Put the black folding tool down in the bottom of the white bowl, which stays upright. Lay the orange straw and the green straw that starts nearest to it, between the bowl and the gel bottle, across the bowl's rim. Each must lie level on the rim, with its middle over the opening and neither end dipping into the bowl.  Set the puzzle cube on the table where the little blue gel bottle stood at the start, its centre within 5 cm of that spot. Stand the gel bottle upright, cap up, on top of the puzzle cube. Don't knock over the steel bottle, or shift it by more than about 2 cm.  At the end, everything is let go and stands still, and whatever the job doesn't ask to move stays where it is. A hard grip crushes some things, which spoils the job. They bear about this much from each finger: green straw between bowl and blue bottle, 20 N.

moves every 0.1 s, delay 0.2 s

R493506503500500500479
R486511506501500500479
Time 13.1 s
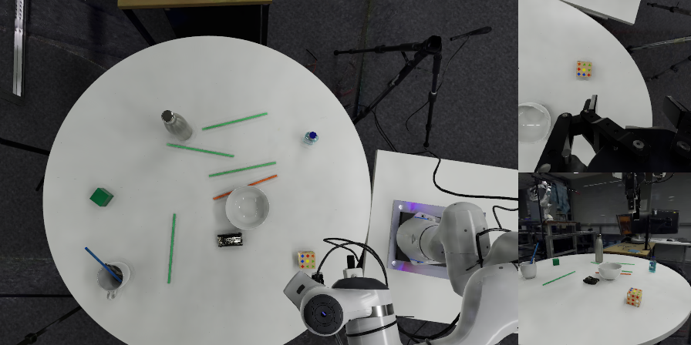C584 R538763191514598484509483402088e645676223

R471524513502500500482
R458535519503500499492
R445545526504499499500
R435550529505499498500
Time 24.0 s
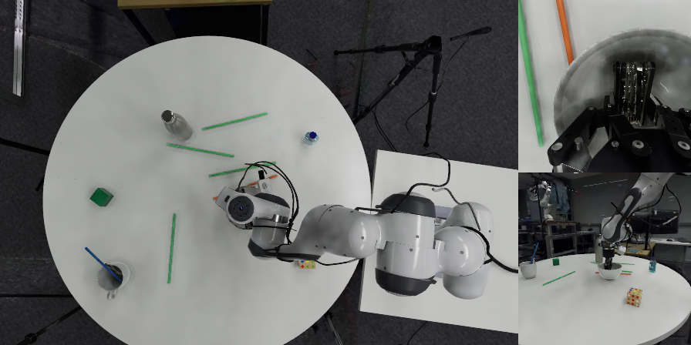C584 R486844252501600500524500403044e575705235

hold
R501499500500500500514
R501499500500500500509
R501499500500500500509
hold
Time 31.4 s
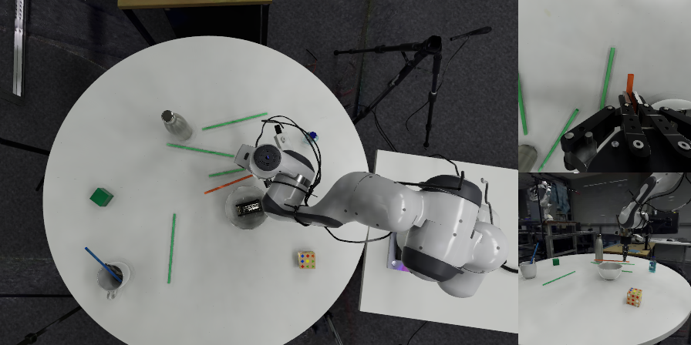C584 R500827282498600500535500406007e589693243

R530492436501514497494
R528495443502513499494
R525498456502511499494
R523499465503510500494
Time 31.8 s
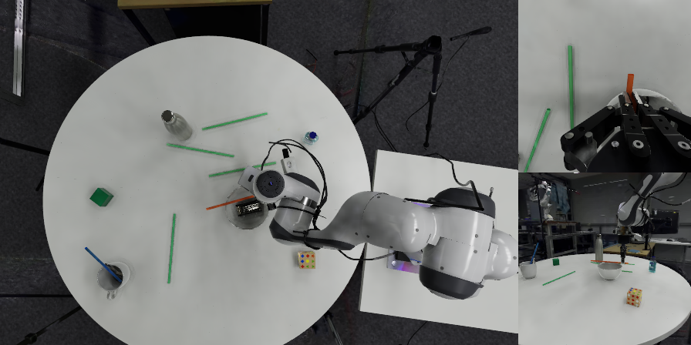C584 R504825263500600498525498403007e594689236

R519500476503508500494
R516502483503506500494
R514499491503504500494
R513498494502503499494
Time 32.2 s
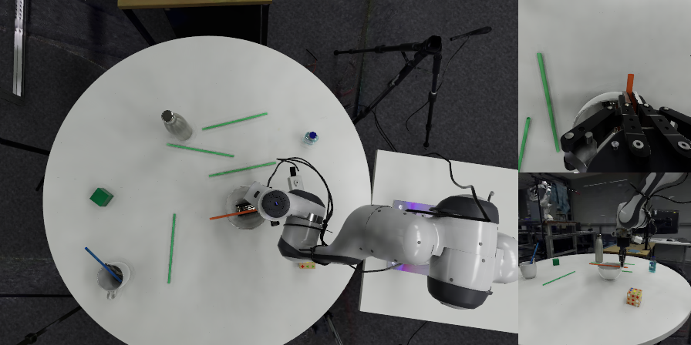C584 R507827252499600498518498402007e596687233

R513498495502502498494
R513498495502502498494
R513498495502502498494
R513498495502502498494
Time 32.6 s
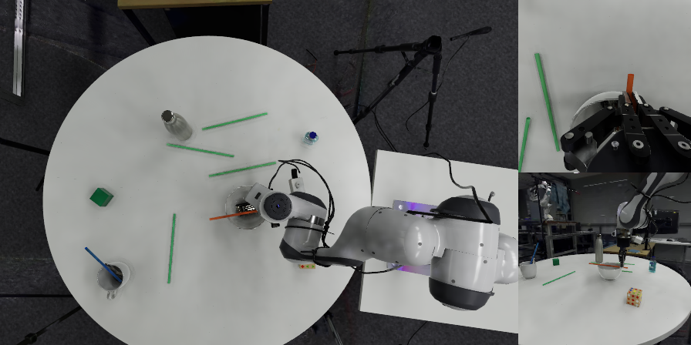C584 R507827252499600499517499401007e596687232

R512498496502502498494
R510498497
R507498500
R504498502
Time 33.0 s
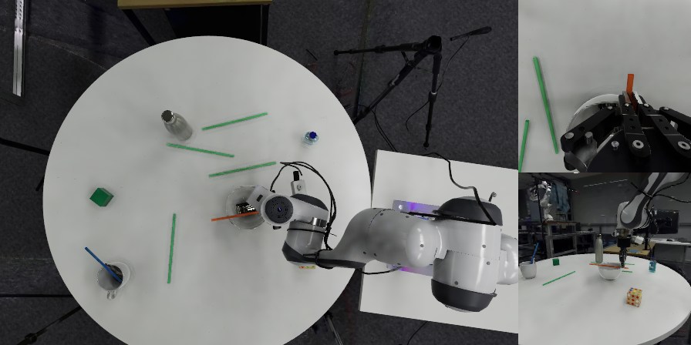C584 R509827250500600500516500401007e597686232

R501498504
R499498503
R498498503
R497498501
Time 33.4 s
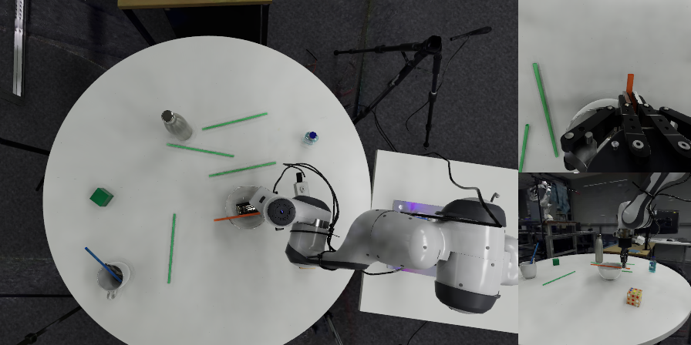C584 R511827250500600500515500401007e598686231

R497498500
R497499500
R497498500
R497499500
R497499500
R498499500
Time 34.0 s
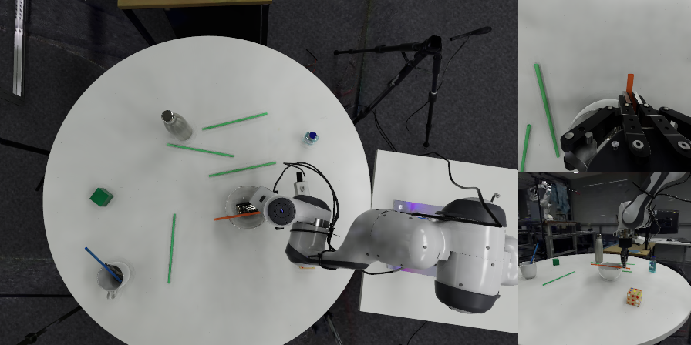C584 R511827250500600501515501401007e598686231

hold
hold
hold
hold
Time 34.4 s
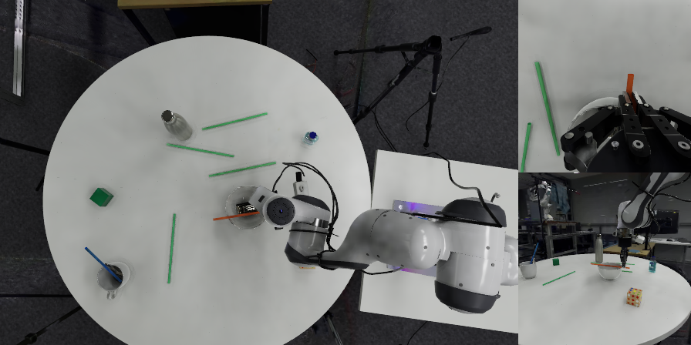C584 R511826250500600501515501401007e598686231

hold
R500501500500500500520
R500501500500500500520
R499493502500500500518
R498485504500500500508
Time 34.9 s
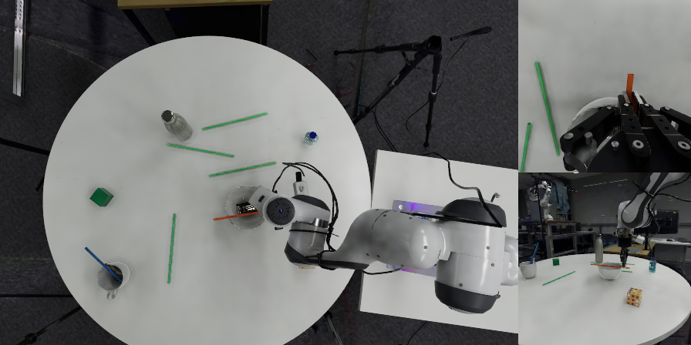C584 R511826250500600501515500401013e598686231

R496481511
R494478517
R490482532500499501500
R487487543500497501500
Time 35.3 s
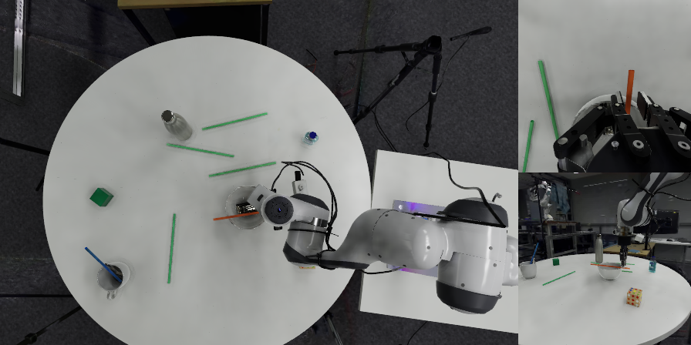C584 R510824252501600501514500401027e599685231

R481498560499496500500
R475508571499496500500
R471523572499496499500
R470534568498496499500
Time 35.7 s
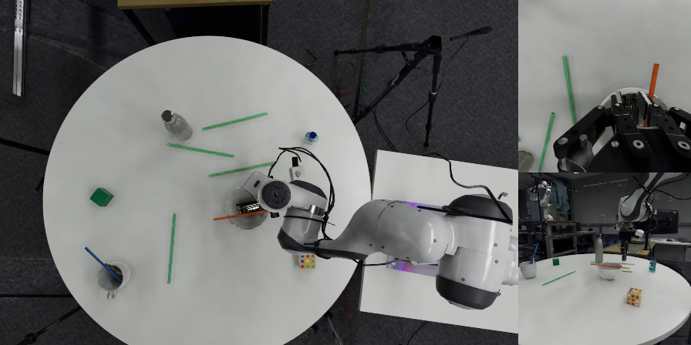C584 R507818264500600501516501401027e599686234

R472543553498496500500
R475547541497497500500
R479549528497498501500
R481549520498499502500
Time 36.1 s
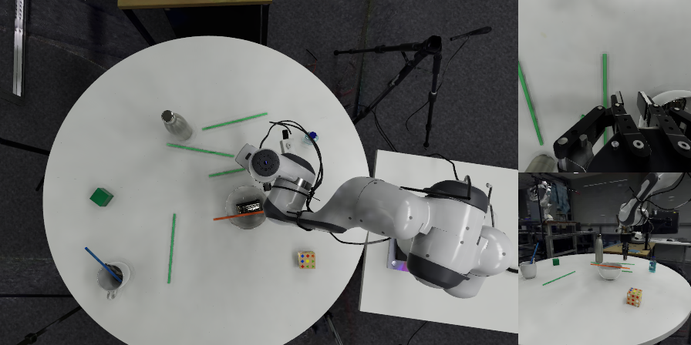C584 R501825283501600502518502402027e589693241

R484543512498499503500
R486536507498499503500
R488524504498499503500
R489513503498499504500
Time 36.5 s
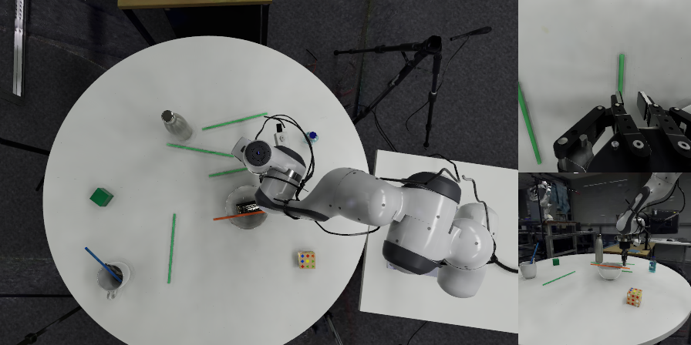C584 R499839289504600501519501402027e581702246

R490506502498499504500
R491504502498500504500
R492504501498500504500
R493504501498500504500
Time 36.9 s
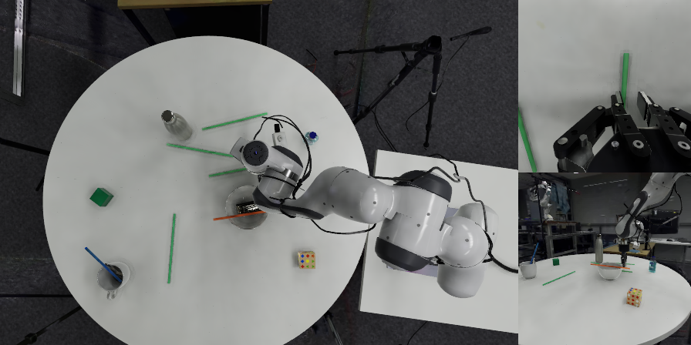C584 R498841290504600501520501402027e579704247

R494504501499500503500
R496504501
R498503501
R498501500
